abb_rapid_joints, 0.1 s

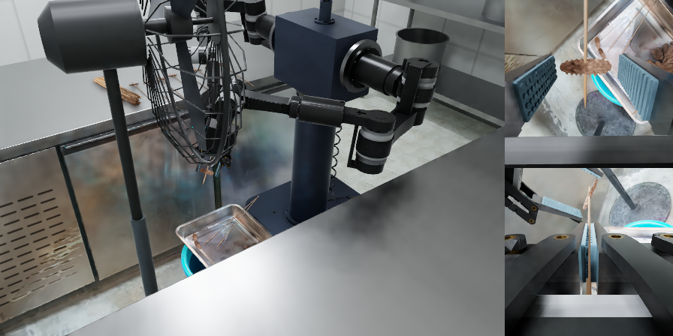R joints -9 29 -120 82 33 51, 417 -30 741, 40 68 -61, 31 -73 -61, 1. L joints -4 72 -67 76 -73 -99, 485 40 708, 9 -37 -92, -78 56 -30, 56. Camera 1024 1099 1522, -46 -69 -56, -83 56 0
T_ROB_R: MoveAbsJ [-9.2,29.0,-120.1,82.0,33.0,50.7], vmax, fine, tool0;
T_ROB_R: g_MoveTo 1.4;
T_ROB_L: MoveAbsJ [-4.3,71.5,-67.0,76.1,-73.0,-99.1], vmax, fine, tool0;
T_ROB_L: g_MoveTo 55.8;

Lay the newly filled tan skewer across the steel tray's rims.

T_ROB_R: g_MoveTo 0.0;
T_ROB_L: MoveAbsJ [-4.0,70.7,-67.3,74.4,-72.3,-97.5], vmax, fine, tool0;
T_ROB_L: g_MoveTo 57.5;
